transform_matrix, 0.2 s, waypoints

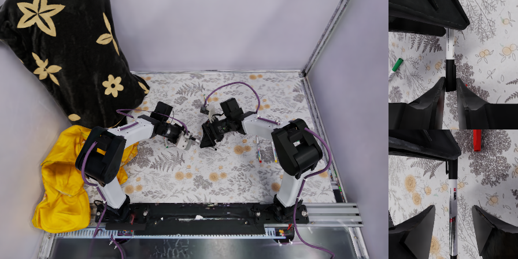R 287 -16 76, 2 80 -60, 77 -40 -49, 46. L 307 48 79, -2 -79 -61, -76 41 -51, 12. Camera -170 11 972, 50 2 -87, 0 -100 -2
right matrix: 0.633 0.774 0.021 0.287 0.458 -0.396 0.796 -0.016 0.624 -0.494 -0.605 0.076; gripper: 0.046
left matrix: -0.653 -0.757 -0.025 0.307 -0.450 0.414 -0.791 0.048 0.609 -0.506 -0.611 0.079; gripper: 0.012

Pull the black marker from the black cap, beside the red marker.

right matrix: 0.636 0.771 0.018 0.287 0.462 -0.399 0.792 -0.017 0.618 -0.496 -0.610 0.075
left gripper: 0.000
